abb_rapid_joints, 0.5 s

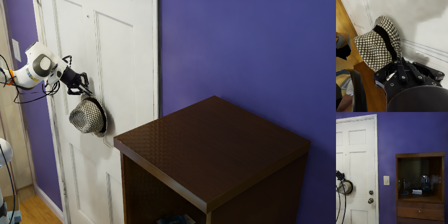R joints -57 -41 104 -110 3 144 133, 469 521 -290, 68 -6 -73, 72 27 64, 10. Camera 239 -1432 660, 27 84 -48, 95 -31 0
MoveAbsJ [-57.4,-41.1,103.6,-109.7,2.6,143.7,133.3], vmax, fine, tool0;
g_MoveTo 9.6;

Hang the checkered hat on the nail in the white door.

MoveAbsJ [-58.4,-42.3,104.1,-108.6,3.2,142.0,131.8], vmax, fine, tool0;
g_MoveTo 0.0;
